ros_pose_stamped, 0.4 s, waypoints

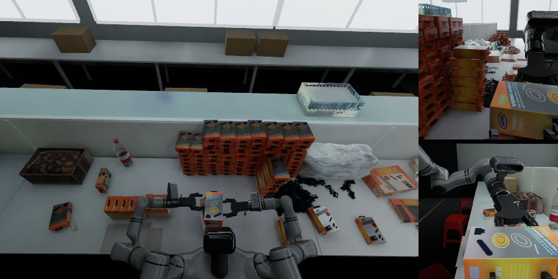R 295 -64 304, 7 92 -38, 100 -8 0, 66. L 336 67 304, 16 -91 -38, -98 -17 0, 65. Camera -101 65 1353, 65 -4 -76, -4 -100 3
right_pose: {position: {x: 0.2947, y: -0.0638, z: 0.3039}, orientation: {x: -0.608, y: -0.565, z: -0.410, w: 0.378}}
right_gripper: {position: 0.0656}
left_pose: {position: {x: 0.3363, y: 0.0668, z: 0.3044}, orientation: {x: 0.636, y: -0.534, z: 0.427, w: 0.357}}
left_gripper: {position: 0.0655}

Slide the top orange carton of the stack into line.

right_pose: {position: {x: 0.2965, y: -0.0514, z: 0.3101}, orientation: {x: -0.563, y: -0.603, z: -0.386, w: 0.412}}
left_pose: {position: {x: 0.3230, y: 0.0693, z: 0.3106}, orientation: {x: 0.630, y: -0.533, z: 0.430, w: 0.366}}
left_gripper: {position: 0.0656}
